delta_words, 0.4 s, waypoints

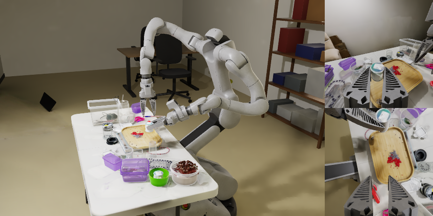R -90 719 1848, 5 99 -13, -99 4 -13, 61. L -73 710 1639, -91 41 8, 10 1 100, 49. Camera 856, 0 34 94, 100 0 0

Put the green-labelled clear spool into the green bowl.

R right 12 down 36 away 48 tipnear 6 ccw 13 tipright 1 open 2 L right 36 up 4 near 159 ccw 12 close 7
